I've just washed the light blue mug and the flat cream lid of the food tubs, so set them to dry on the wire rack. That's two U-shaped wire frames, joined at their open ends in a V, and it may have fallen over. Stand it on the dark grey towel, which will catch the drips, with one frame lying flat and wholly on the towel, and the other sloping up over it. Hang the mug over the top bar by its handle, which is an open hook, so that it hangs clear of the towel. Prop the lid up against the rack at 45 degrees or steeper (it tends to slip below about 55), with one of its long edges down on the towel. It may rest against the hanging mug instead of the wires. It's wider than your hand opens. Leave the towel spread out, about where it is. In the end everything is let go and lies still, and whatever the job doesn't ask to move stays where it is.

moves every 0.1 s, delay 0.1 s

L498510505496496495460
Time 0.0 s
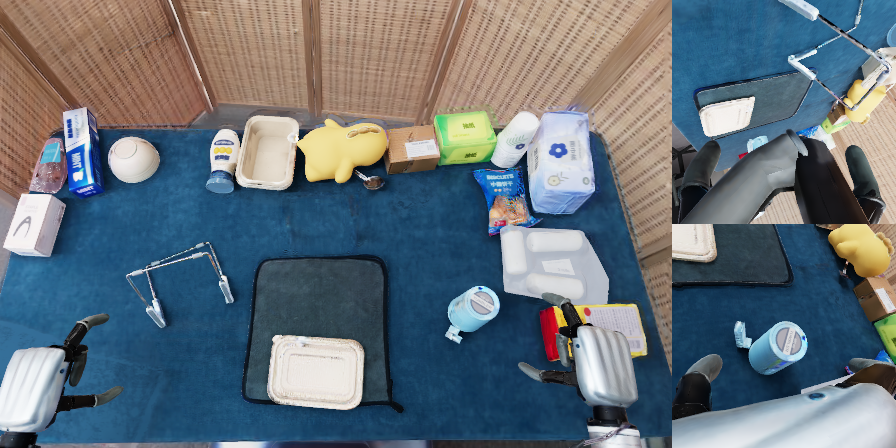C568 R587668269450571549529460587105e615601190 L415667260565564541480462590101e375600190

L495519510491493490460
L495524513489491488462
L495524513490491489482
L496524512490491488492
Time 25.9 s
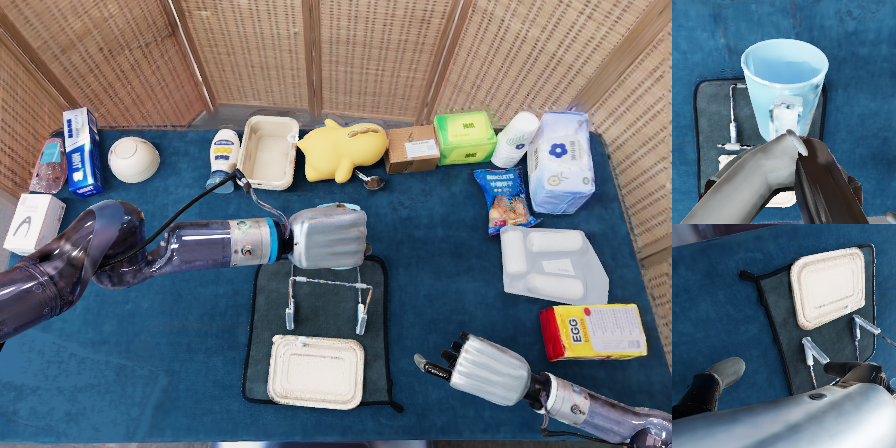C568 R547679258452587514416450521068e606612216 L504653302504598521600496498021e422572249

R498505497504494496500 L498519498503505504490
R498505497503495497500 L499515499503504503490
R499504497502496497500 L500512498502503502490
R499503498502497497500 L499510499502502502490
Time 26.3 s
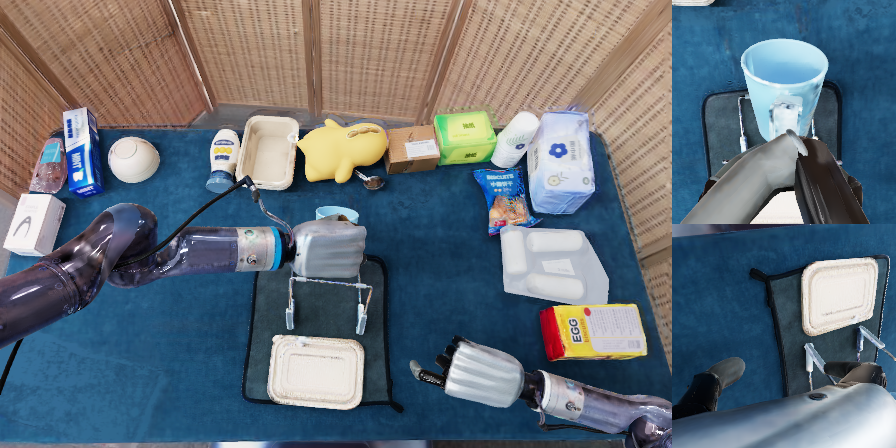C568 R546680257454588515413453513068e604612219 L503659302500597525600502492021e424575250

R499502498501497498500 L499508499
R499504498503495497500 L500505499
R498506497505493495500 L501502499
R497507496505492494500
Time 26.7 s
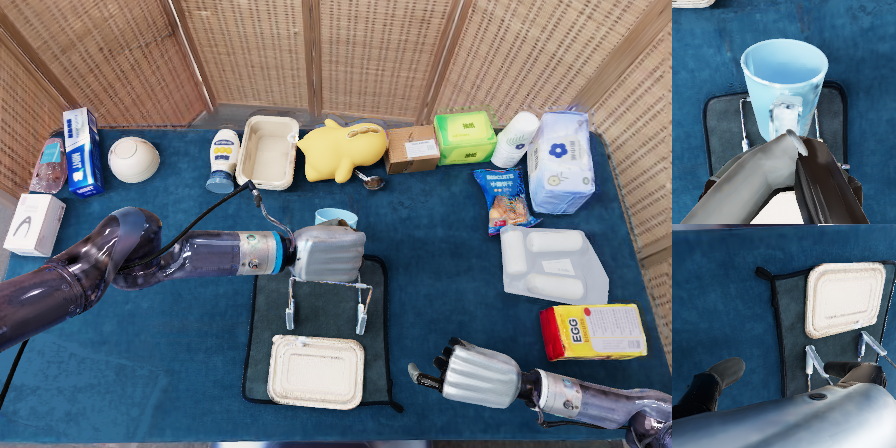C568 R545682256457589516410456505068e604612220 L502661302499596527600503491021e424576250

R498507497504493494500
R500504498502497497500
R501502499
hold
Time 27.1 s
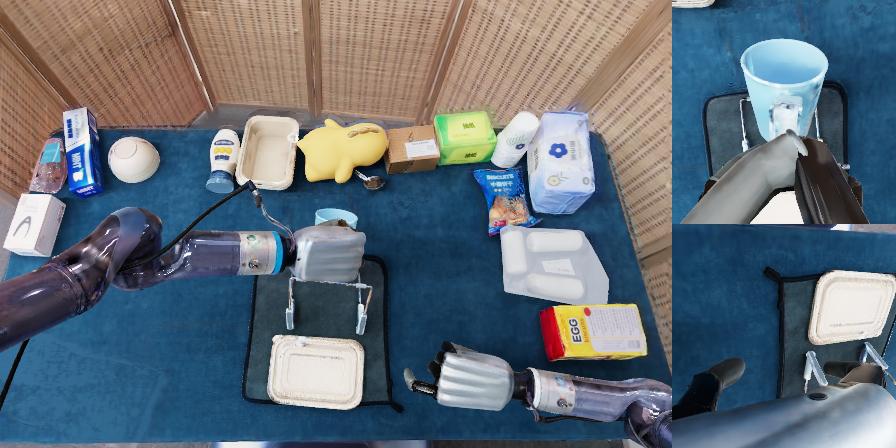C568 R545683255460590517408460499068e603611222 L502661302500596526600503491021e423577250

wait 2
L499508491
L498517482
L496522477
L497519479
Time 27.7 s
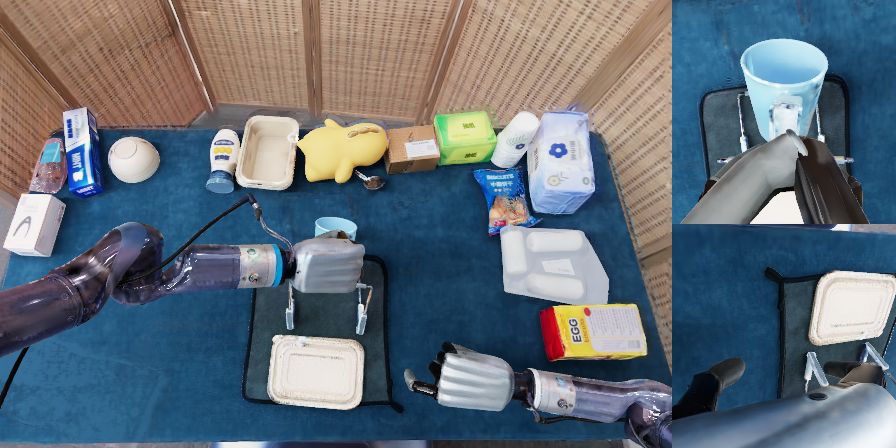C568 R545683255460590517408460499068e603611222 L502666296500596527599503490021e421579250

L498511487
L499509489
L499509490
L499510488
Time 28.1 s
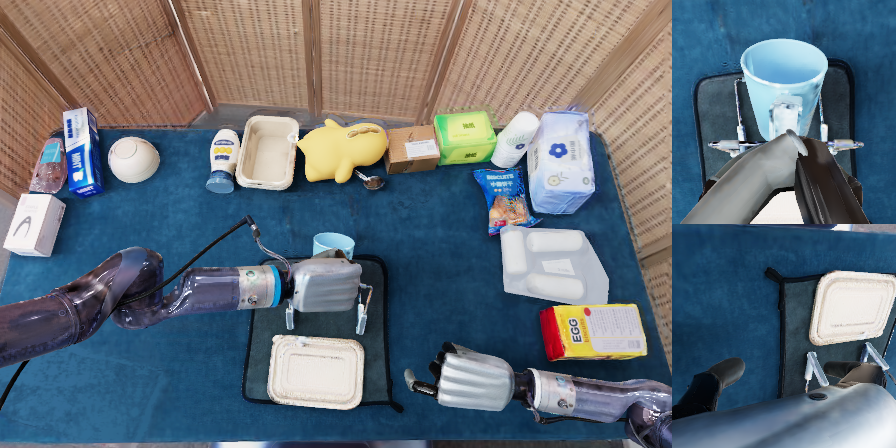C568 R545683255460590517408460499068e603611222 L501671291500596527600503491021e417582250

L499506492
L499505494
L499505495
L499506494
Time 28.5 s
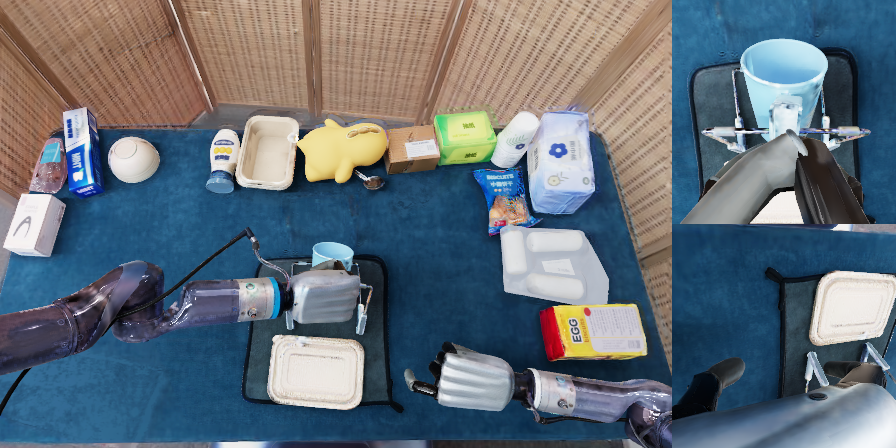C568 R545683255460590517408460499068e603611222 L501673288500596527600503491021e415584249

L499505494
L500505494
L500503496
L500502498
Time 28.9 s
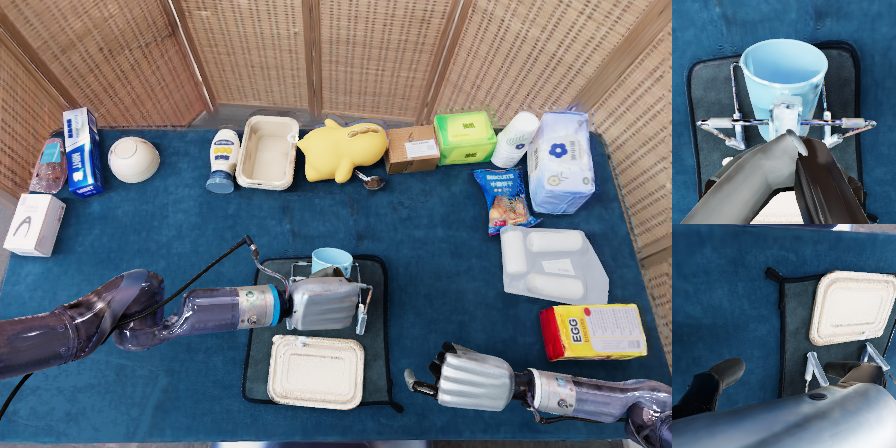C568 R545683255460590517408460499068e603611222 L501675287500596527600503491021e414586249

hold
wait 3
L500502500
L500504499
L499505498
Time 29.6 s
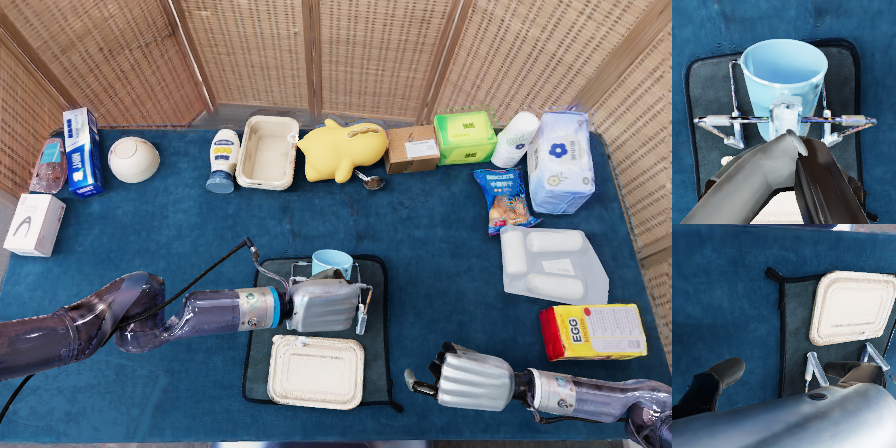C568 R545683255460590517408460499068e603611222 L501676286500596526600503491021e414587249

L499505498
L500500500
hold
hold
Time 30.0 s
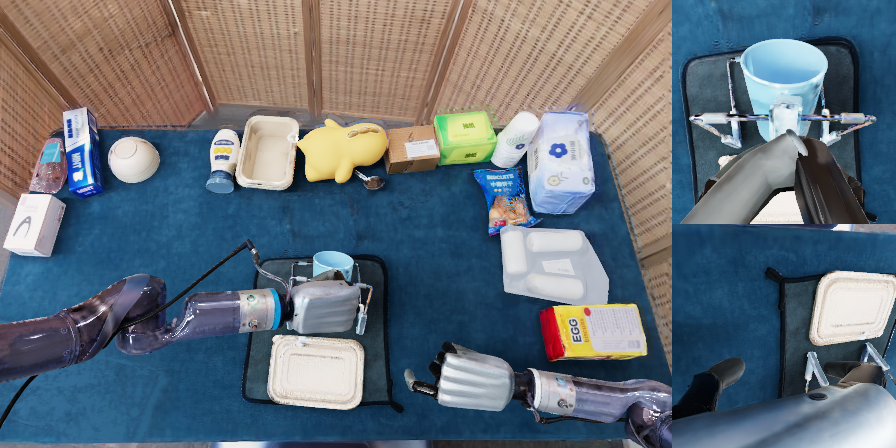C568 R545683255460590517408460499068e603611222 L501676286500596526600502491021e414588249

hold
hold
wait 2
L500501500501500500536
L500501500501500499536
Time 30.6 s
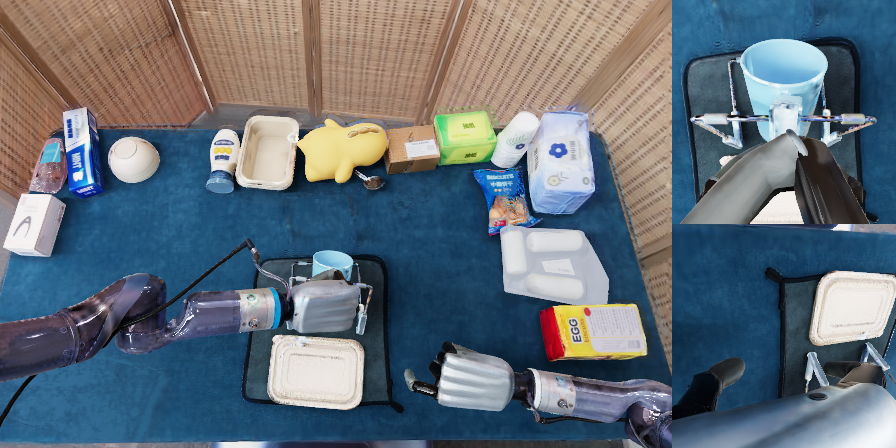C568 R545683255460590517408460499068e603611222 L501676286500596527600503491025e414587249

L500501500500500499523
L501500499500500500506
hold
hold
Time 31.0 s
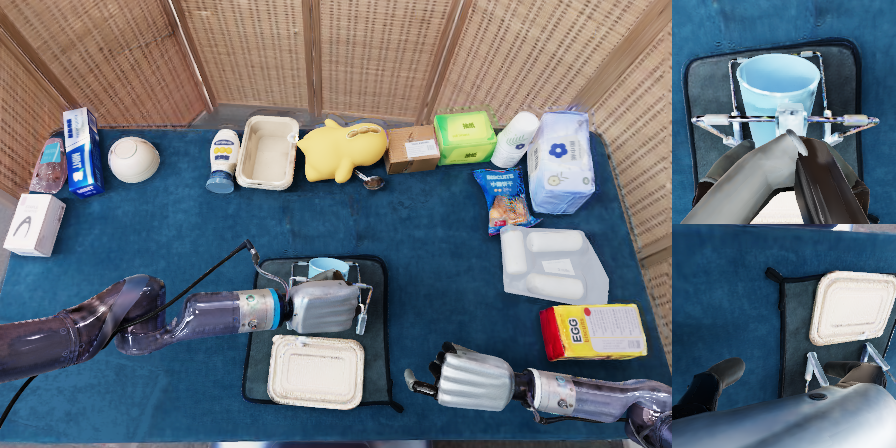C568 R545683255460590517408460499068e603611222 L501676286500596527600503491046e413588249

hold
hold
hold
L500494499
L500488497
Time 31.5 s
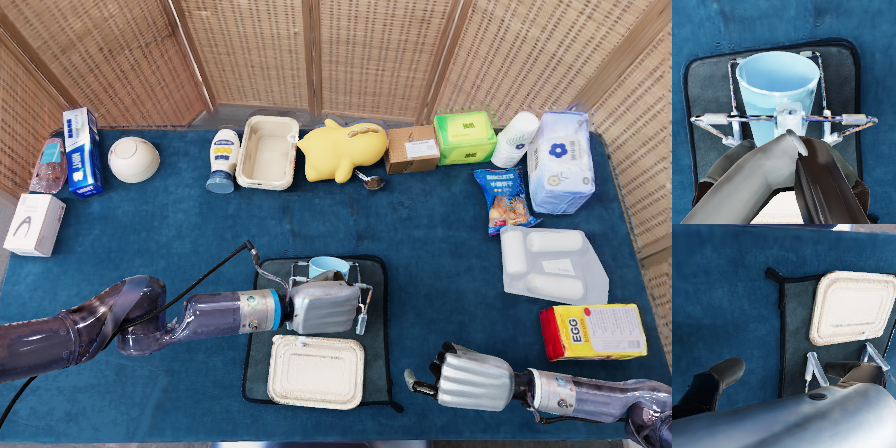C568 R545683255460590517408460499068e603611222 L501676286500596527600503491046e413586248

L500476494
L500469492500501500500
L491478491501508502521
L482492491503514504521
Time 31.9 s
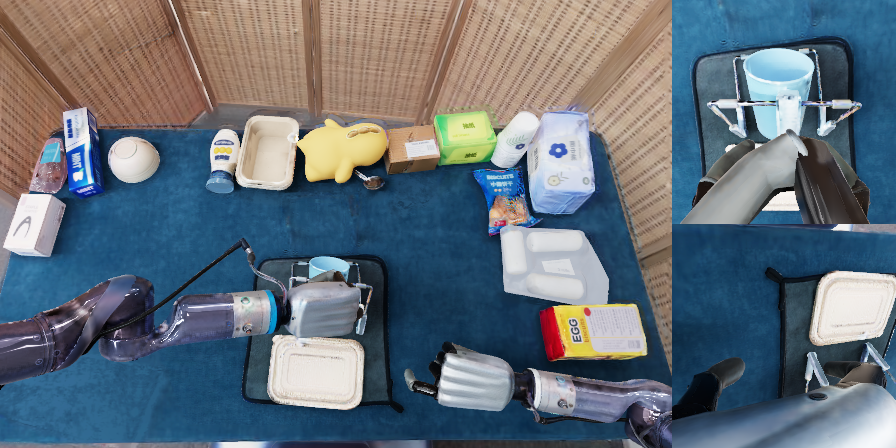C568 R545683255460590517408460499068e603611223 L500666282501597526599502487055e412579247

R495505502504494496500 L475503491504517506512
R490509503508489492500 L475504490503518506500
R487510504509486490500 L475511489503519506500
R488510503508486490500 L475518489504519506500
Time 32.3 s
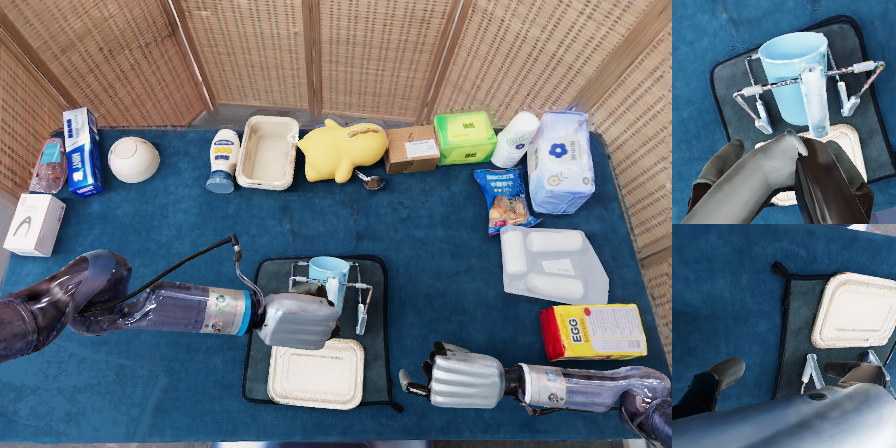C568 R542686256466592521406469484068e600609226 L490668279500595531593511464063e415574247

R488510504509487490500 L475525487503519506500
R488511503509487491500 L476526487502519506500
R493506502505492494500 L485517492501512504500
R493506502505492494500 L485517491501512504500
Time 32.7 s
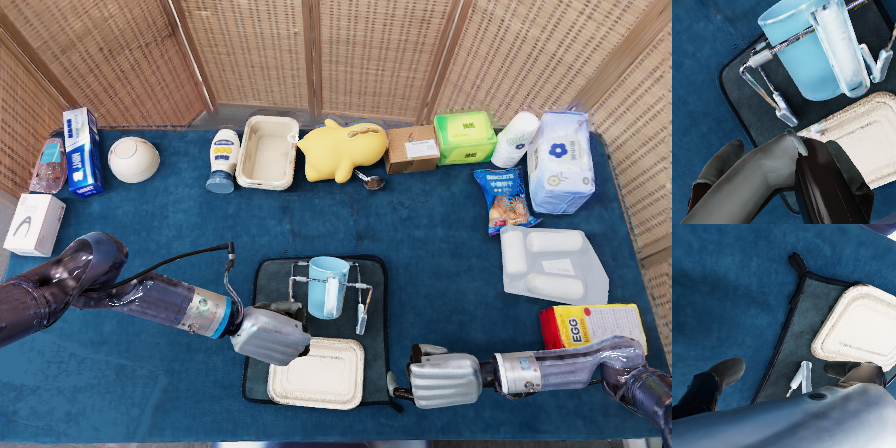C568 R538690258474593526407483466068e596606233 L481677275500594534581520445063e418578249

R491509502507489492500 L481521490502515505500
R492506503505492495500 L485518491501511504500
R492506503505492494500 L485517491501511504500
R490509502507489492500 L480521490502515505500
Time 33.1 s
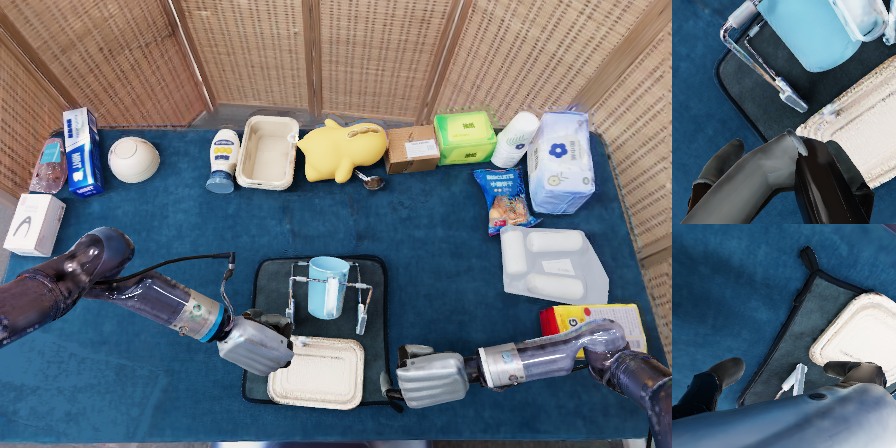C568 R535693259479593531411495454068e592603237 L476683272502593537570525433063e420583251

R492505502505491495500 L483518492500511504500
R494506502506491494500 L485517491500512504500e516512505
R491508502507489492500 L481521491502515505500e519513506
R492505503505492494500 L485517491500511505500
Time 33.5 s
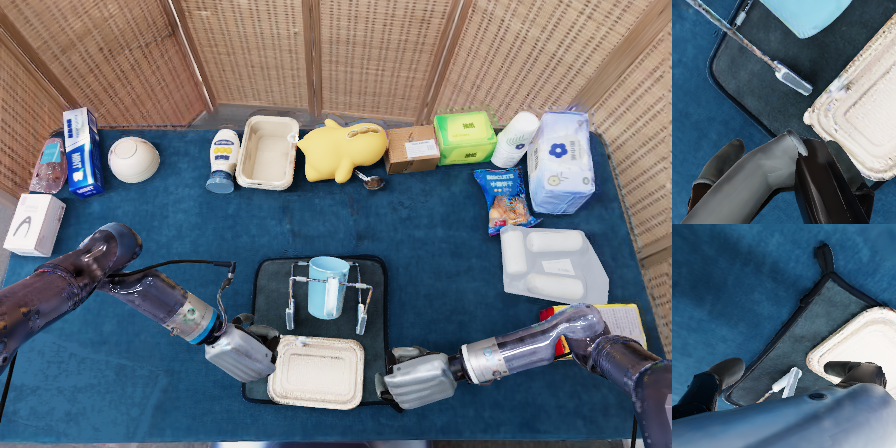C568 R531696260483592536419508442068e588601241 L468691269503592539553531421064e424588252

R495507503504494496500 L489515493500508503500
R496509501504494496500 L490516494501509502500
R494509501504494496500e485497509 L487518493501509503500
R496506500503497497500e488496507 L491511495500505502500e512507502
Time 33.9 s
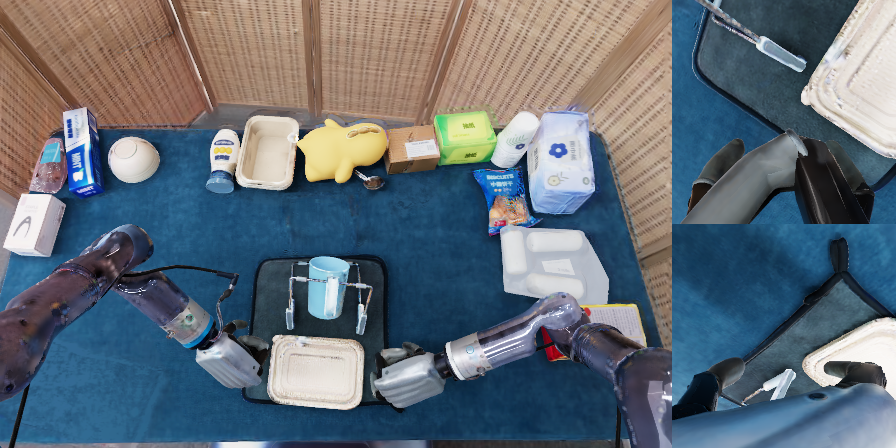C568 R530699261485590541425516436068e584600243 L464697267505591540542534416064e428593253

R497507499 L496510497e512507502
R499509500 L499510499
R499509501 L500510498
R499507499 L499509498
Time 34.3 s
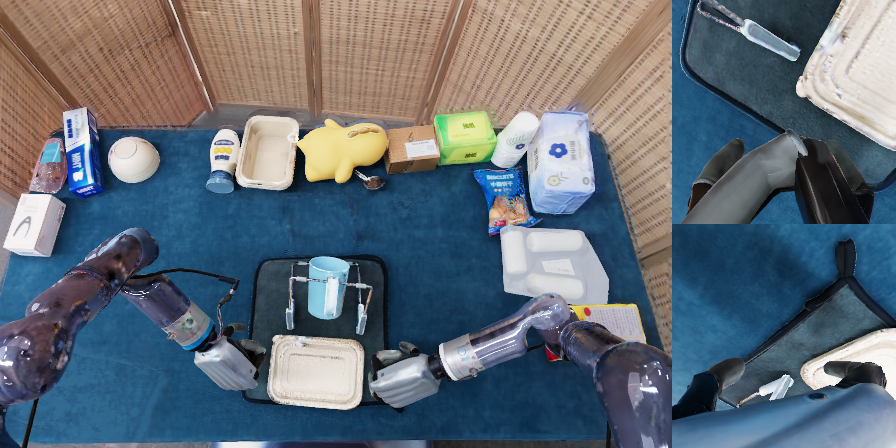C568 R529703261486590542425518436068e581601245 L463701267505592540541534416064e430596254

R499506498 L499508499
R500507499 L499508499
R500507499 L500508499
R499505499 L500506499
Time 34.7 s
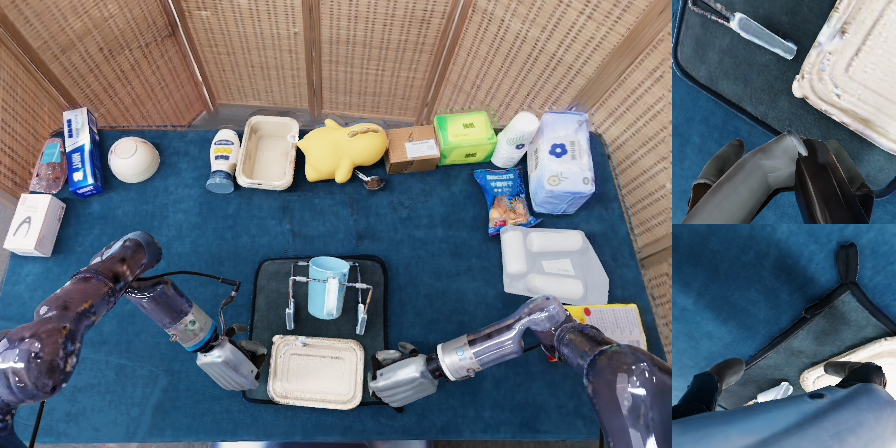C568 R529706261486590542425518436068e581604244 L463704267505592540541535416064e430599253

R499502498 L499503498
L499501498
hold
hold
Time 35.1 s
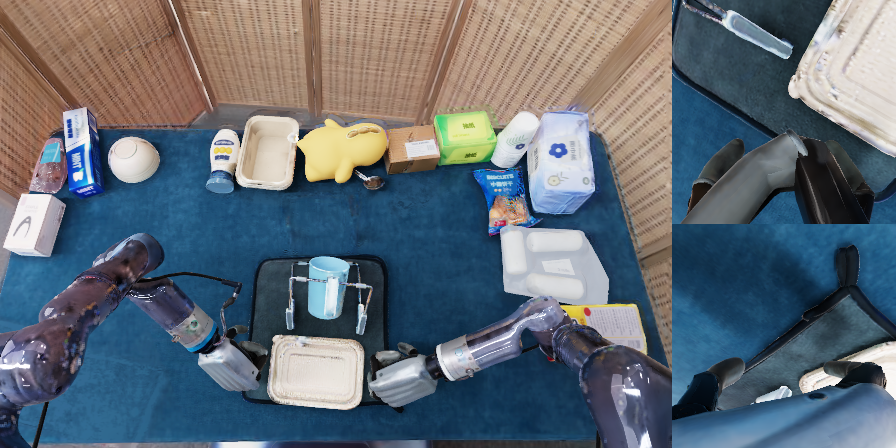C568 R529706261486590542425518436068e580605244 L463705267505592540541534416064e430601253

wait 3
R500503500 L499503500
R500506500 L500506500
R500506500 L500507500
R500506500 L500507499
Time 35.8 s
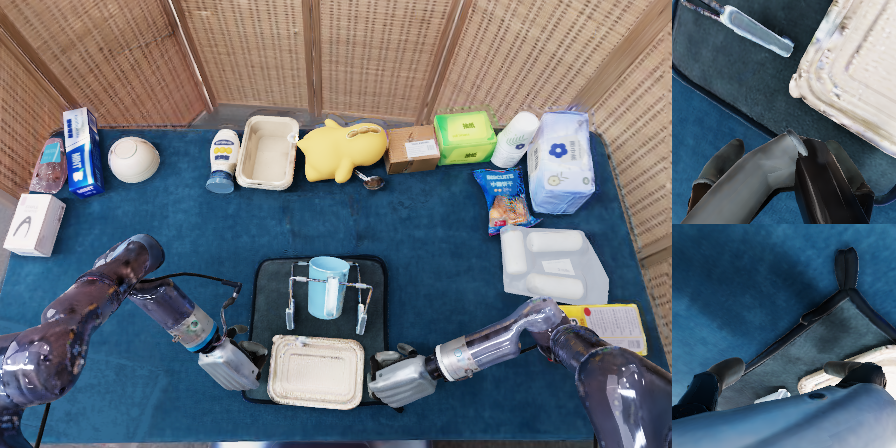C568 R529708261486590541425517436068e580607244 L463707267505592540541535416064e431602253

R500507500 L500507499
R500505500 L500504498
R500504500 L500504499
R500505501 L500505499
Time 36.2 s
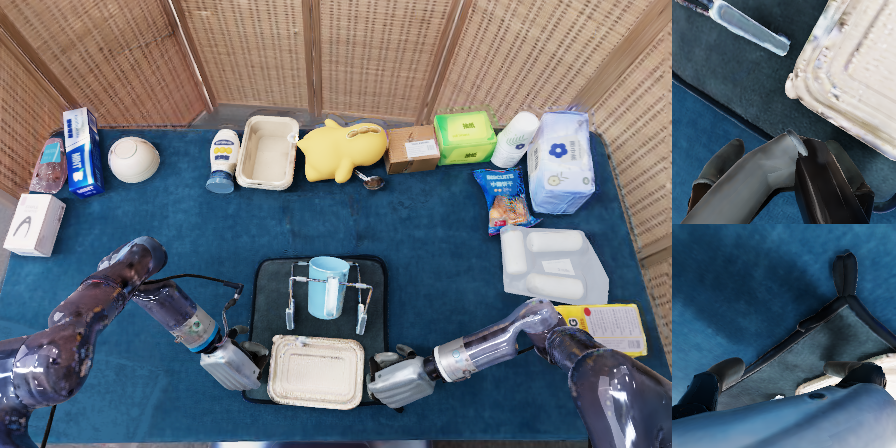C568 R529710261486590541425518436068e579609244 L463709267505592540541535416064e431605252

R500506500 L500506499
R500505500 L500505498
R500500500 L500500500
R500500500 L500500500
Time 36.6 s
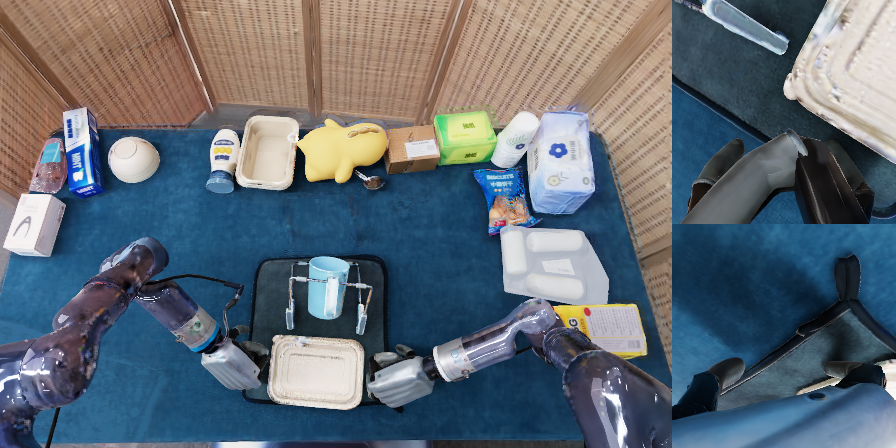C568 R529711260485590541425517436068e579610244 L463710267505592540541534416064e431607252

hold
hold
hold
hold
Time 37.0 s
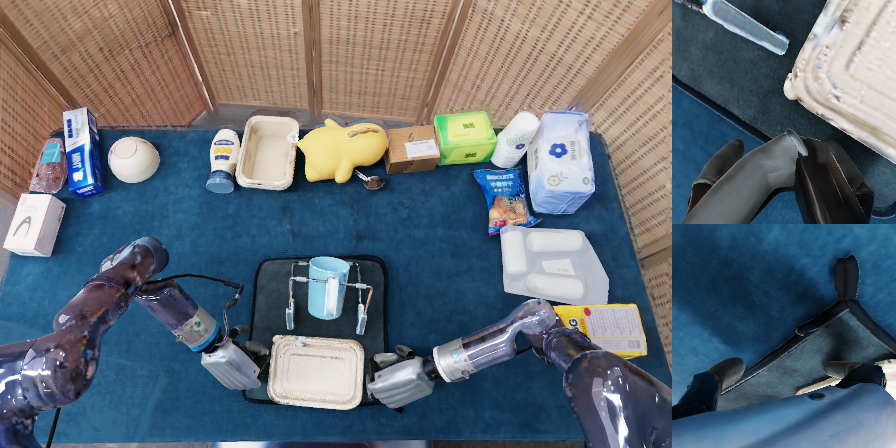C568 R529711260485590541425517436068e579610244 L463710267505592540541534416064e431607252

R499500502 L502499498
R498499503 L504498497
R498499503 L505498497
R497500503 L506498498
R495500502 L506499500
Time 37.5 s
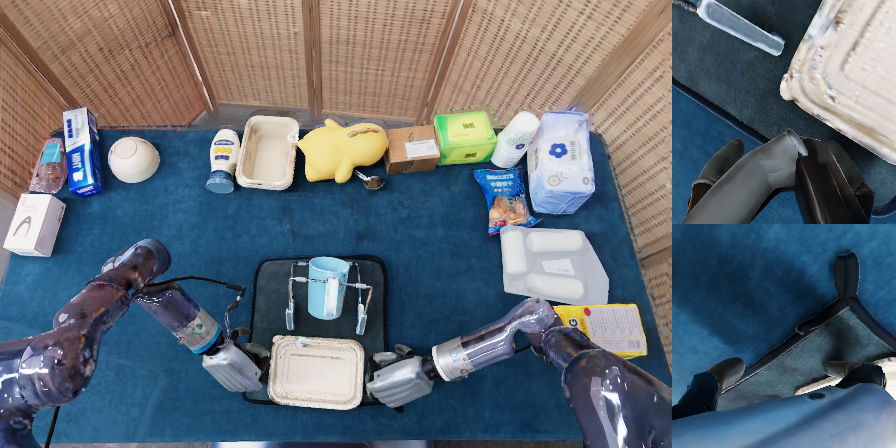C568 R528711261486590541425517436068e579610244 L464710266504592539541534415064e431605253

R493499502 L507499500
R493499502 L508499500
R500500500 L500500500
R500500500 L500500500
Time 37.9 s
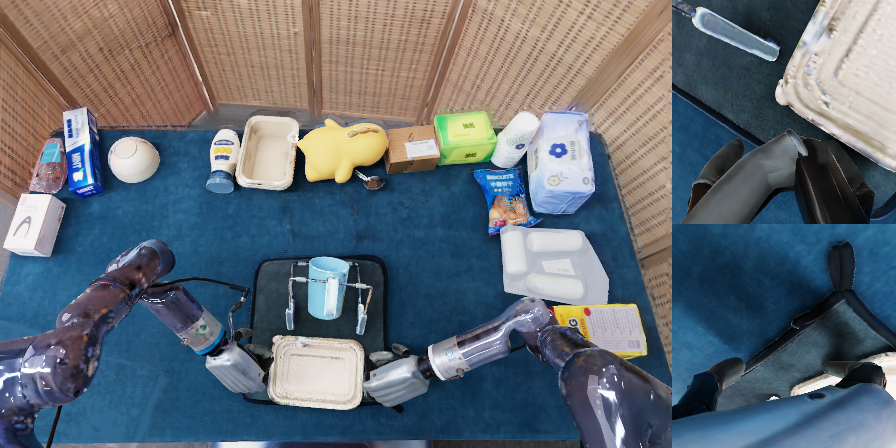C568 R527711261486590541425518436068e578610244 L465710266505592539541534415064e432605253

hold
hold
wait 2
R498500500 L503500500
R496500501 L505500500
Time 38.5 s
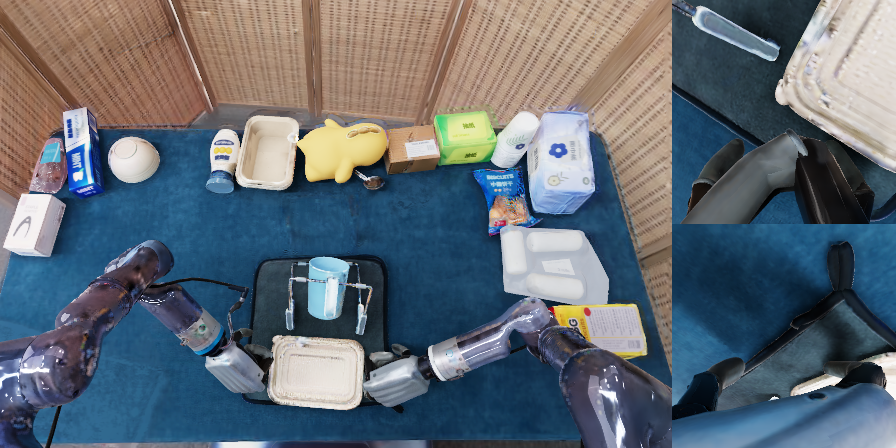C568 R527711261486590541425518436068e578609244 L465710266504592539541534416064e432604253

R496488501501500500500 L504488500501500500500
R497476501503500500500 L504476500503500500500
R498473504510500500500 L505473504510500499500
R500478506516500499500 L506478507516500498500
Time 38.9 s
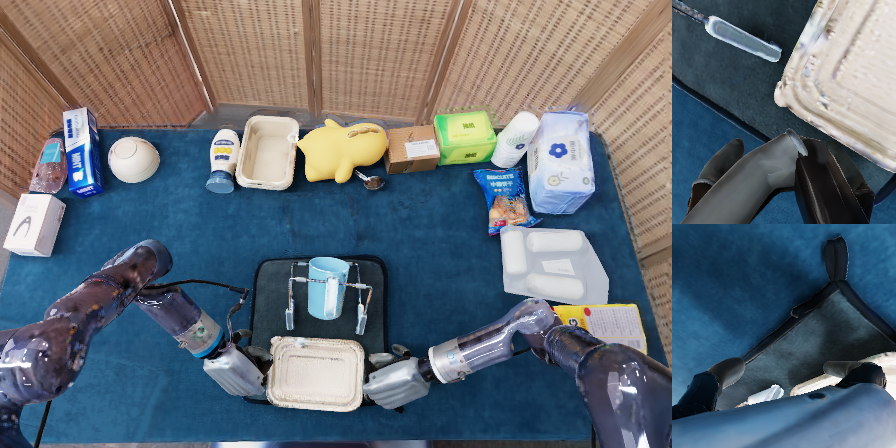C568 R526705261486587547426523436068e582601244 L465704265504589545539540417064e431594253

R500482505517501499500 L505480505518499497500
R501482505518502499500 L506480505519499497500
R501482504518502499500 L506481504518499497500e484469491
R501483503518502499500 L506481504518499497500
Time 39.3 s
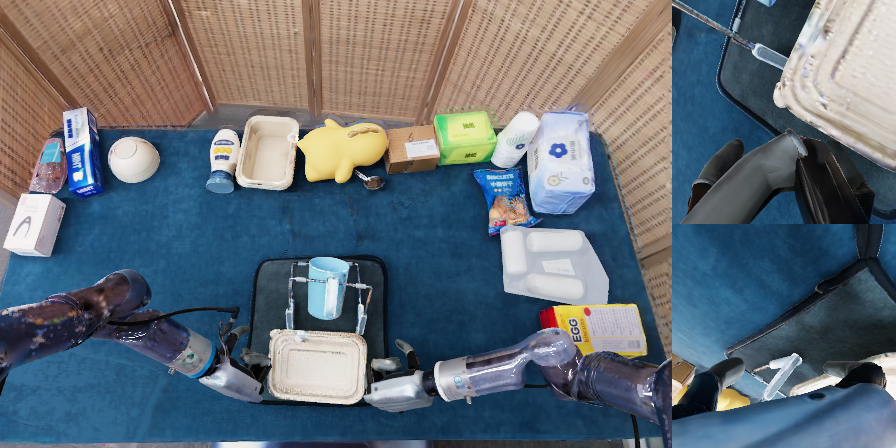C568 R527698262488572568427540445068e590592239 L466697267508574567540559430064e424579251

R500483503518501499500 L505482503518498498500
R500483502517501500500 L505483502518498498500
R499483502517501500500 L505483502517499497500
R499483501518501500500 L504483501517499497500
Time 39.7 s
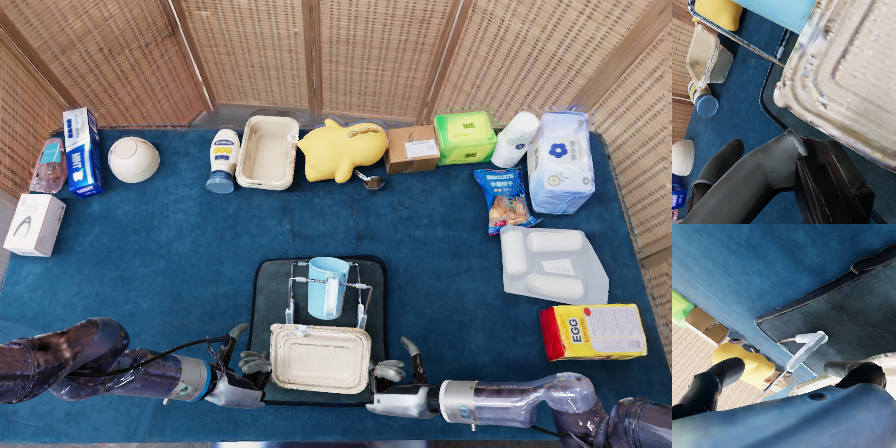C568 R528692263490552585428555458068e601592228 L467691268509554584541575448064e411577245

R499484501518501500500 L505483501518499497500
R500485501517501500500 L505484500518500497500
R499485500518501499500 L505485500518500497500
R500485500518501499500 L506485500518500497500
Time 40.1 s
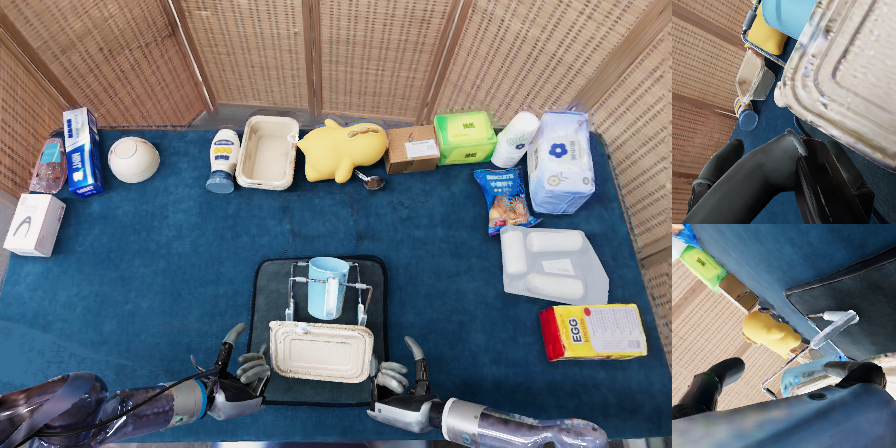C568 R529685264491528596429566474068e610600212 L468685269510530595543585469064e393590234

R500485500518501500500 L506485500518500497500
R500485501518500500500 L506485499519501497500e476552453
R499498500518500500500 L505498499518501497500e482568432
R499510500518500500500 L504512499517499496500
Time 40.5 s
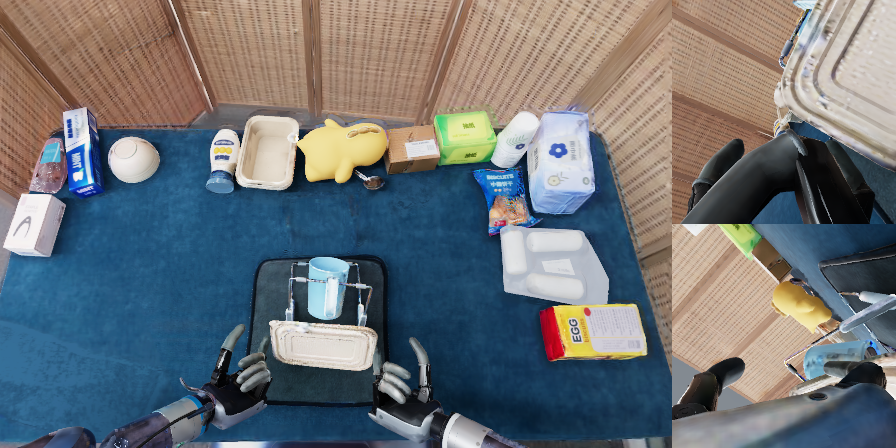C568 R530682264492502600431572493068e612612195 L469681269514502599543590492064e384609216

R498515502512501501500 L504517503510497495500
R498511506507501501500 L504513506505497495500
R498508507505500501500e494511506 L505508508504500497500
R498505504503499501500e498505509 L504506504502500498500
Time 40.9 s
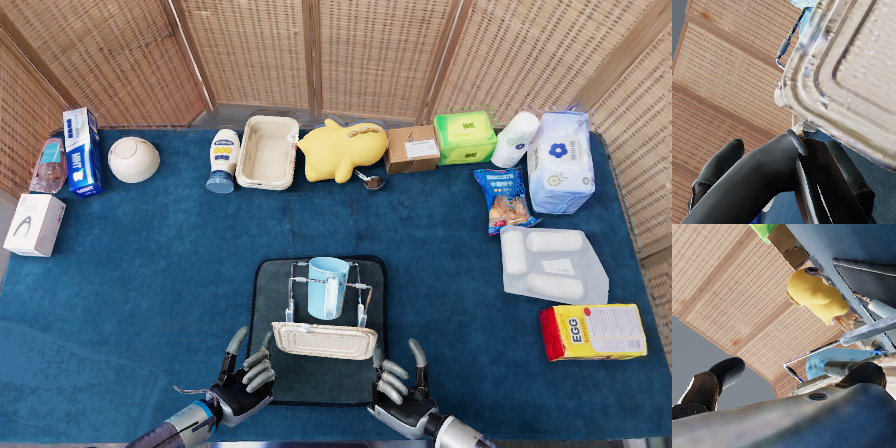C568 R530687266490487599433574503068e608623187 L469687271511491599546589503064e384626198

R499504505498502504500 L505502505
R497501506 L504501506e504507496
R497500507 L504501506e505507496
R497500507 L503501506499499497500
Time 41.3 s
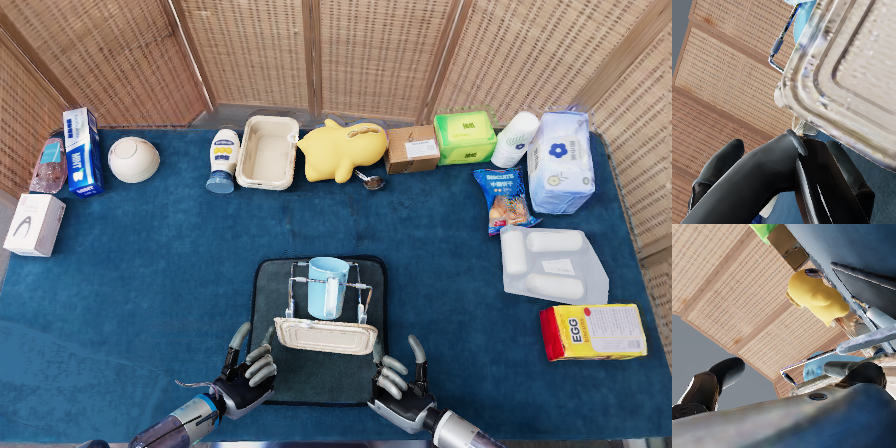C568 R531690268493489599431573503068e607624190 L469689273512489599546589504064e386629197

R498500507 L504501506
R498499506e500499511 L504500505
R497498503e500498508 L504499503
R498499500 L504498501e502504496
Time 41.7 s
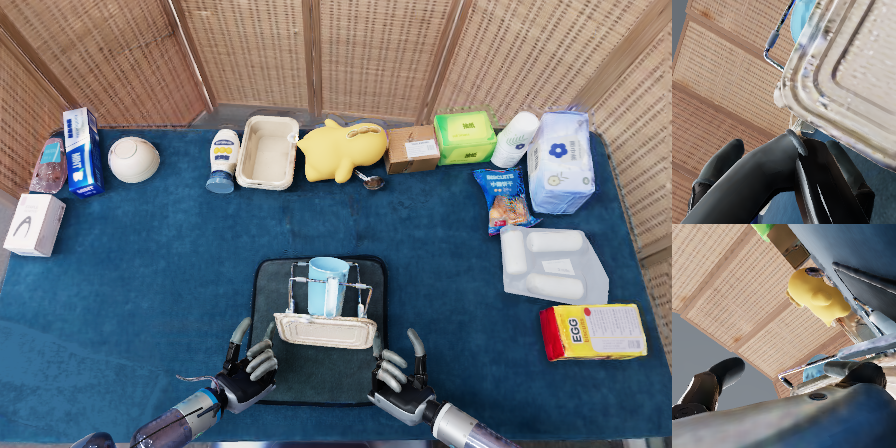C568 R531690271493488599431572503068e607624193 L469690275511490599546589504064e387630197

R498498499 L504497500e502504495
R497497500 L503498499
R497497500 L503498499
R498498500 L504498499
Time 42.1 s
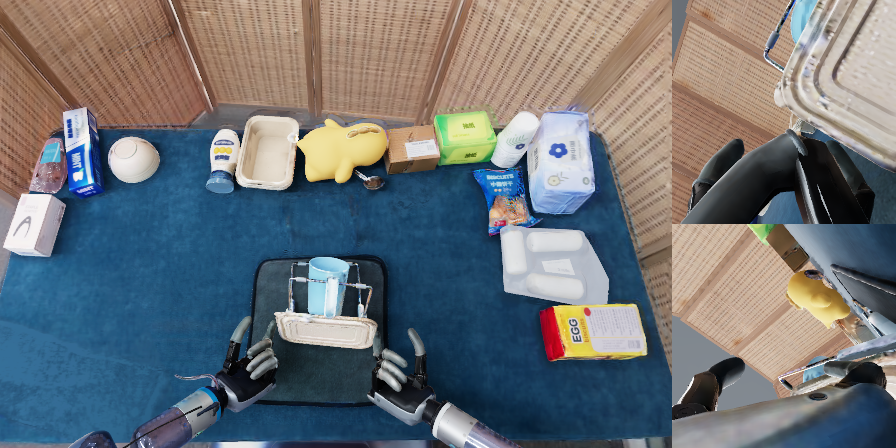C568 R531690271493489599431572503068e607624193 L469690275511489599546588504064e387631197

R498499499 L504498499
R498499500 L504498499
R498501501 L504500500
R498503502 L504502501
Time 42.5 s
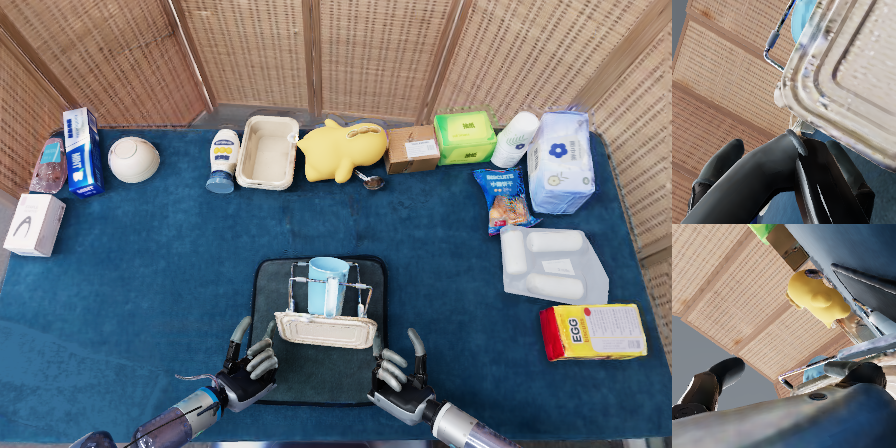C568 R531691271493488599431572503068e607624193 L469690275511490599547588504064e387631197

R498504501 L503503501
R500500500 L500500500500500500500
R500500500 L500500500
R501500500 L499500500
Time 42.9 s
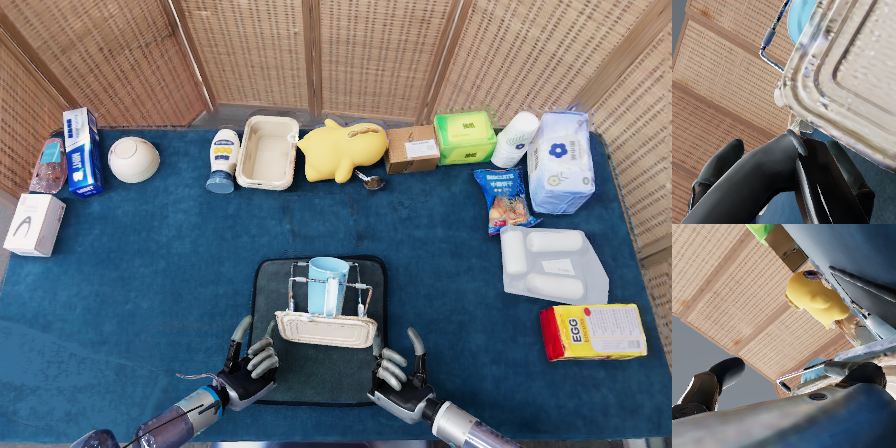C568 R531691271493488599431572503068e607625194 L470691276511490599547588504064e388631197

L498500501
hold
hold
hold
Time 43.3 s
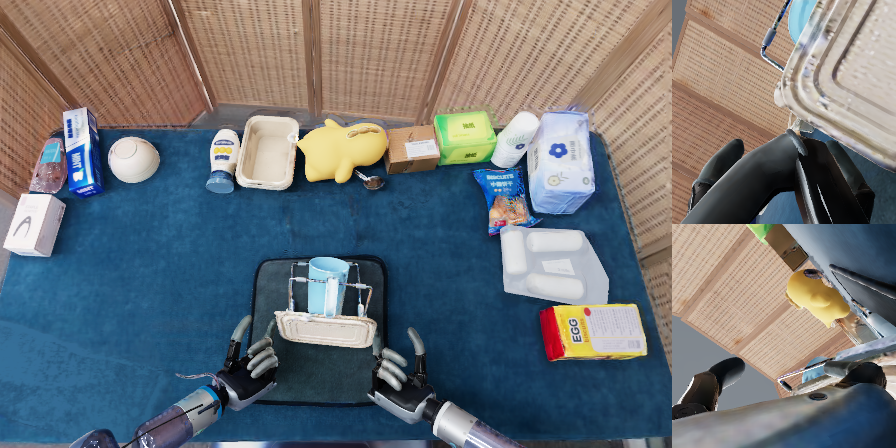C568 R531691271492488599430572503068e607624194 L469691276511490599547588504064e387631197

hold
R503501500 L497500500
R506500500 L495500501
R509500499 L491501500
R511502498 L488502500
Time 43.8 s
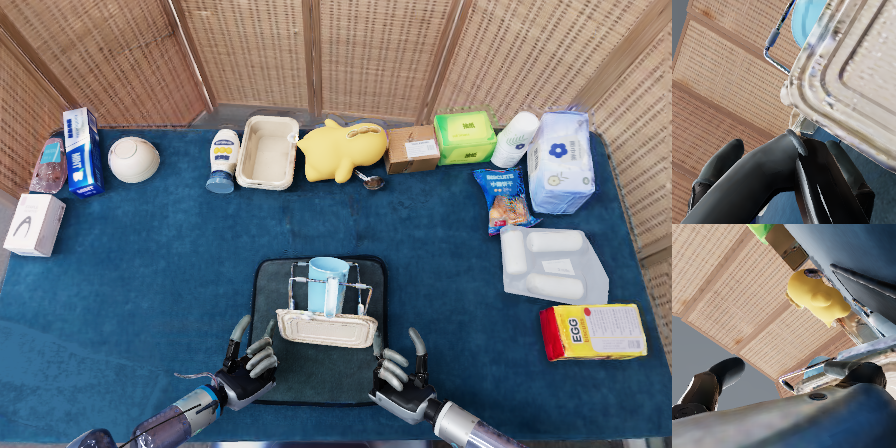C568 R532691271492488599430571503068e608623194 L469690276511489599547588504064e386630197

R514500496 L484501498e494493491
R517497494 L482498496e492490490
R518489491 L479491495
R517483489 L480482493
